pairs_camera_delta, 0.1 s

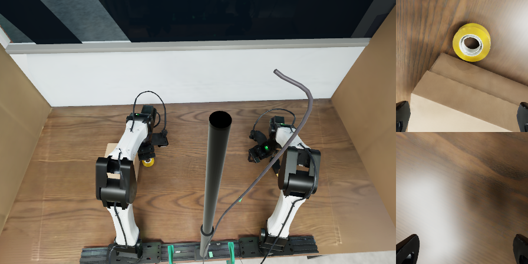R 271 114 1068, -27 46 84, 85 -30 44, 79. L -235 77 1000, -22 45 86, 32 87 -37, 85. Camera 1008, 1 -56 -83

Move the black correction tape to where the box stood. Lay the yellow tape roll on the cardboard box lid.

R: position x=+48 y=+1 z=-12 rotation rx=+2.1 ry=+10.0 rz=+3.4 grip=-1 | L: position x=-2 y=+5 z=+26 rotation rx=-4.4 ry=-3.1 rz=+7.4 grip=-1
